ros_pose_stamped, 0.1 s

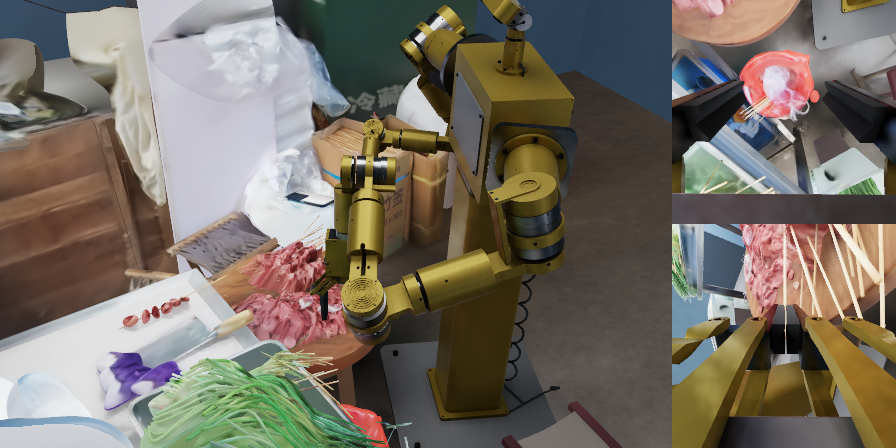R 242 -217 70, 22 81 -54, 12 -57 -81, 1. L 335 255 220, 0 0 -100, -98 21 0, 77. Camera 497 1558 1369, -9 -82 -56, -99 11 0
right_pose: {position: {x: 0.2424, y: -0.2175, z: 0.0701}, orientation: {x: -0.877, y: -0.001, z: -0.127, w: 0.463}}
right_gripper: {position: 0.0010}
left_pose: {position: {x: 0.3350, y: 0.2552, z: 0.2201}, orientation: {x: -0.630, y: 0.777, z: -0.002, w: 0.000}}
left_gripper: {position: 0.0773}

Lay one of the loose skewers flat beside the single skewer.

right_pose: {position: {x: 0.2424, y: -0.2175, z: 0.0745}, orientation: {x: -0.877, y: 0.000, z: -0.126, w: 0.464}}
right_gripper: {position: 0.0000}
left_gripper: {position: 0.0777}
